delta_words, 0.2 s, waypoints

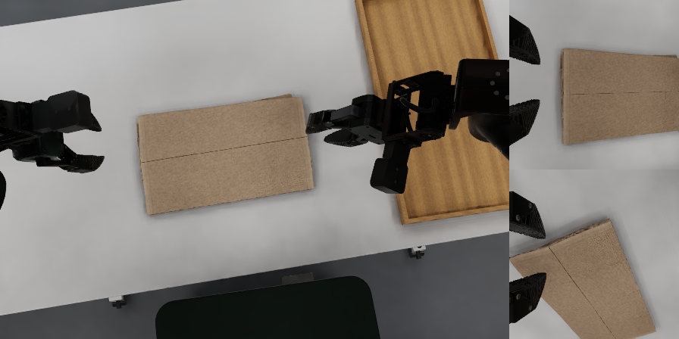R 119 919 276, -57 82 7, -80 -57 19, 44. L -273 855 240, 36 92 14, 14 9 -99, 45. Camera 996, 0 98 22, 100 0 0

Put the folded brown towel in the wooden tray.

R right 12 down 16 near 12 tipaway 8 ccw 10 tipleft 3 open 1 L left 12 near 11 tipaway 4 tipleft 1 close 1
